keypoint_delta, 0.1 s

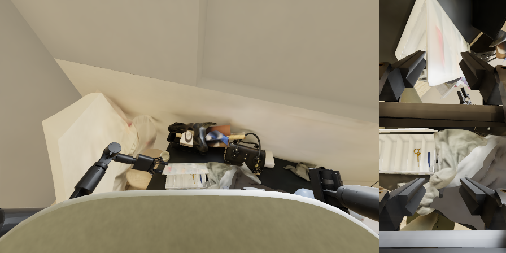R 168 789 205, -9 88 47, 99 6 9, 53. L -172 824 365, 73 68 10, 53 -65 54, 54. Base. Camera 982, 0 75 66, 100 0 0

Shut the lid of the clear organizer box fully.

R500500500496500500505500501 L501509492504494500496504503
